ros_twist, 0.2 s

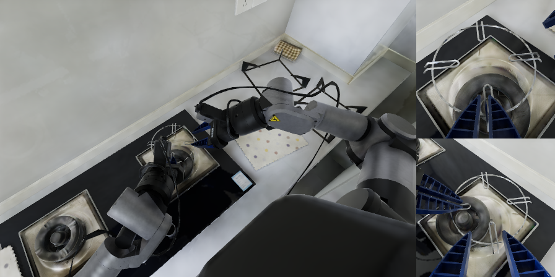R 433 -181 134, 52 56 -65, 73 -68 0, 39. L 446 -80 86, 56 -53 -64, -68 -73 0, 9. Camera 138 11 741, 39 -32 -87, -63 -77 0

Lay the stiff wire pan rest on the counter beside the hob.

right_twist: {linear: {x: 0.027, y: 0.007, z: -0.046}, angular: {x: 0.00, y: 0.00, z: 0.05}}
right_gripper: {position: 0.031}
left_twist: {linear: {x: 0.000, y: 0.000, z: 0.000}, angular: {x: 0.00, y: 0.00, z: 0.00}}
left_gripper: {position: 0.000}
